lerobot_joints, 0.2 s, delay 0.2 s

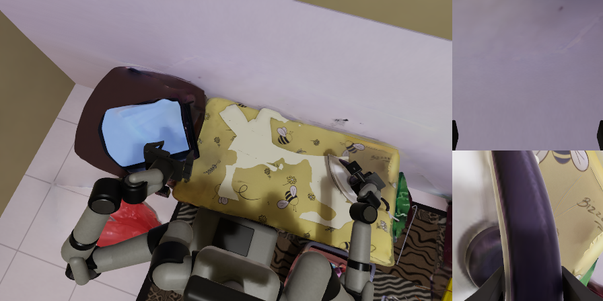R joints 16 50 15 -125 -31 40 -59, 473 -398 154, 52 -7 -85, 69 -55 47, 32. L joints 52 70 127 -142 5 -68 -68, 275 264 465, 78 4 -62, -3 100 2, 89. Camera 119 58 1181, 27 9 -96, 33 -94 0
{"right_j1.pos": 15.8, "right_j2.pos": 49.6, "right_j3.pos": 15.5, "right_j4.pos": -125.4, "right_j5.pos": -30.9, "right_j6.pos": 40.3, "right_j7.pos": -58.7, "right_grip.pos": 36, "left_j1.pos": 52.0, "left_j2.pos": 70.4, "left_j3.pos": 126.9, "left_j4.pos": -142.3, "left_j5.pos": 4.5, "left_j6.pos": -68.3, "left_j7.pos": -68.1, "left_grip.pos": 99}

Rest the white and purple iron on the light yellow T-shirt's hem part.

{"right_j1.pos": 17.8, "right_j2.pos": 50.7, "right_j3.pos": 13.0, "right_j4.pos": -131.4, "right_j5.pos": -32.4, "right_j6.pos": 38.9, "right_j7.pos": -58.2, "right_grip.pos": 0, "left_j1.pos": 52.0, "left_j2.pos": 70.4, "left_j3.pos": 126.9, "left_j4.pos": -142.3, "left_j5.pos": 4.5, "left_j6.pos": -68.3, "left_j7.pos": -68.1, "left_grip.pos": 99}
